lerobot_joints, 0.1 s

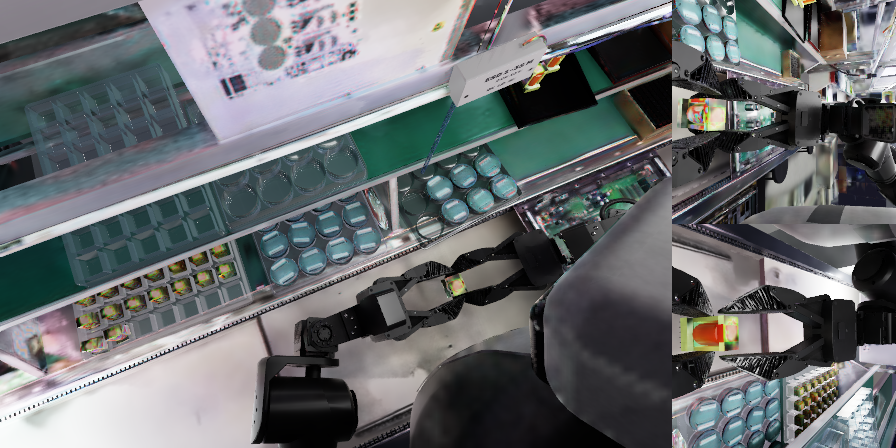R joints 50 -71 -8 -152 -23 16 31, 177 -55 192, 9 83 -55, 100 -7 5, 31. L joints 30 26 -13 -146 -5 22 -68, 178 -44 219, -3 -95 -30, -100 4 -3, 38. Camera 163 171 852, 28 -11 -95, -38 -93 0
{"right_j1.pos": 50.0, "right_j2.pos": -71.0, "right_j3.pos": -8.0, "right_j4.pos": -152.4, "right_j5.pos": -22.9, "right_j6.pos": 16.5, "right_j7.pos": 30.9, "right_grip.pos": 33, "left_j1.pos": 29.9, "left_j2.pos": 25.6, "left_j3.pos": -12.8, "left_j4.pos": -146.0, "left_j5.pos": -5.1, "left_j6.pos": 21.9, "left_j7.pos": -68.4, "left_grip.pos": 41}

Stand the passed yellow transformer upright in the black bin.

{"right_j1.pos": 49.9, "right_j2.pos": -71.1, "right_j3.pos": -8.0, "right_j4.pos": -152.4, "right_j5.pos": -22.9, "right_j6.pos": 16.5, "right_j7.pos": 30.9, "right_grip.pos": 19, "left_j1.pos": 30.2, "left_j2.pos": 25.9, "left_j3.pos": -11.5, "left_j4.pos": -147.3, "left_j5.pos": -4.2, "left_j6.pos": 22.8, "left_j7.pos": -69.1, "left_grip.pos": 45}
